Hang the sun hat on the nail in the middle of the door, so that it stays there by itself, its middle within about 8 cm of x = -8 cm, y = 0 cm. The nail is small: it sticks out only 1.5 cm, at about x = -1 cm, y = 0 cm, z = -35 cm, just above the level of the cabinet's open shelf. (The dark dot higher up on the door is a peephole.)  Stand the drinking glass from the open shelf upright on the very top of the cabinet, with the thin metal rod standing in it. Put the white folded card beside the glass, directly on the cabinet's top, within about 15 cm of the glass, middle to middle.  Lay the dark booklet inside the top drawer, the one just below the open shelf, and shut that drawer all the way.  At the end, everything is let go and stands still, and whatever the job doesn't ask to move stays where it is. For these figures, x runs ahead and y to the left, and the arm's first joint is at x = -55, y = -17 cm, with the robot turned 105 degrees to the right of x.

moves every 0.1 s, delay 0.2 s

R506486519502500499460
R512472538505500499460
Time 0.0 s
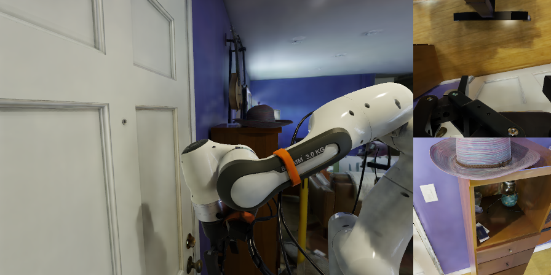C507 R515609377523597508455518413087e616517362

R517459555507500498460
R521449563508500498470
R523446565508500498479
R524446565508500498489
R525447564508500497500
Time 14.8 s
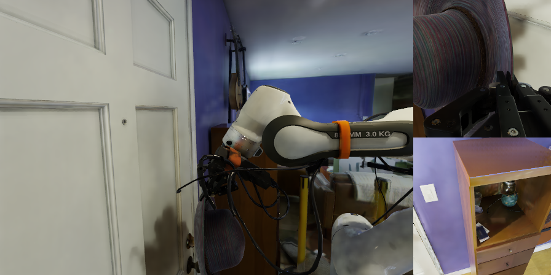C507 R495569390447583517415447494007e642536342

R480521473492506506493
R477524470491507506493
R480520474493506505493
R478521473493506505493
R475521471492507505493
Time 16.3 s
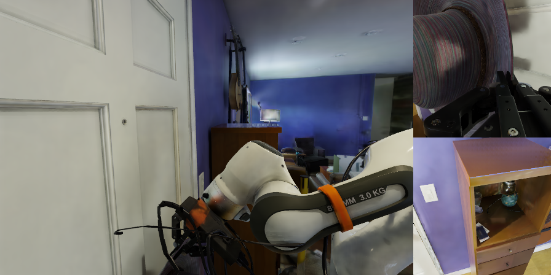C507 R478593370438577514428436527007e633531341

R482497488497501501493
R482497488497501501493
R483496489497500501493
R485495490
R487493491
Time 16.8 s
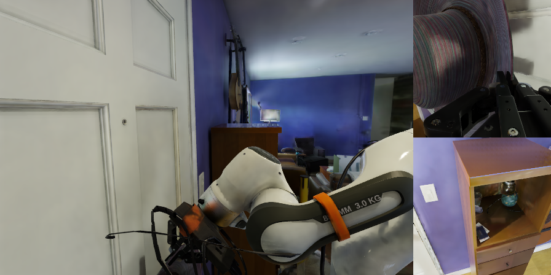C507 R476595368437576515429436530007e630530340

R488492491
R489492492
R491493493
R494496495
R497499498
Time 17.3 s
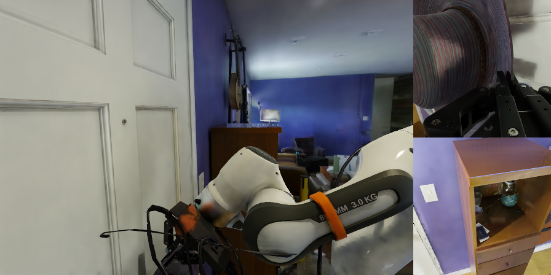C507 R473593366437576514430436531007e628528340

hold
hold
hold
hold
hold
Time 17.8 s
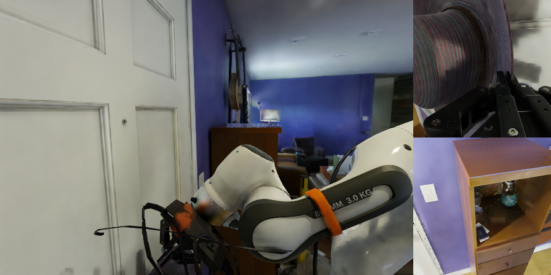C507 R472593366437576513430436532007e626528341

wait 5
R495500502502500500493
R489500504
R482500506503500499493
R476499506504500499493
R472499506504500499493
R470499506504500499493
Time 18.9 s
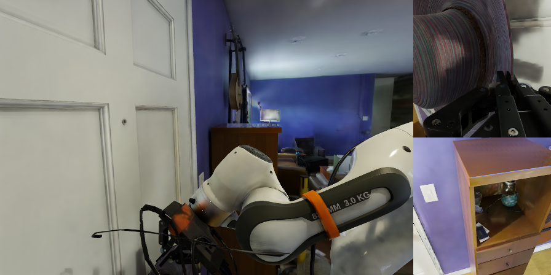C507 R470594367437576514429436530007e624528340

R476499504
R482499502
R488498500
R491498499
R492498500
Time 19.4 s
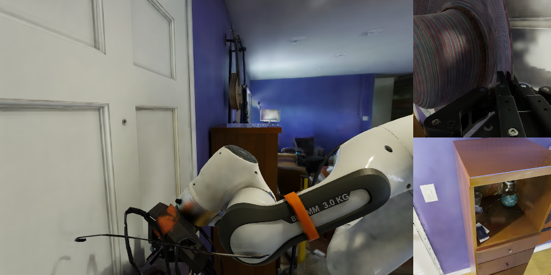C507 R464594368439577517428436528007e617526338

R493501500
R495504500
R496507500
R496509500
R497510501
